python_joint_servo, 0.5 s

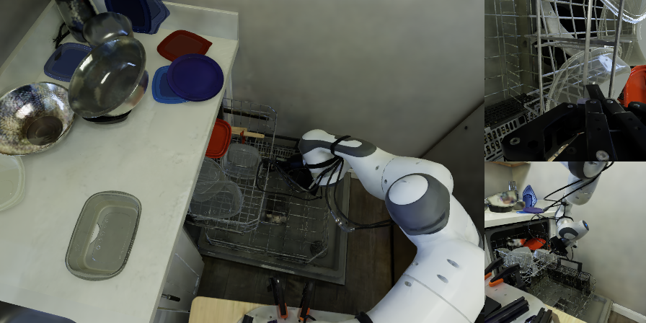R joints -36 74 39 -98 20 152 -33, 609 143 -253, 5 74 -67, 4 67 74, 0. Camera 88 197 825, 45 5 -89, 11 -99 0
arm.servo_j([-0.634, 1.296, 0.686, -1.702, 0.349, 2.653, -0.580])
arm.gripper.move(0.000)

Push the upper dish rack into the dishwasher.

arm.servo_j([-0.518, 1.410, 0.750, -1.601, 0.388, 2.718, -0.547])
